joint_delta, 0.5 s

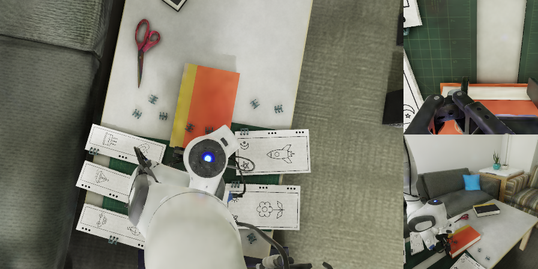R joints 15 77 -1 -100 33 178 -9, 487 70 33, -2 0 -100, 18 98 0, 72. Camera 506 109 965, 5 -5 -100, 0 -100 5

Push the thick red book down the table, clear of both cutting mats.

R510520470565490452517499
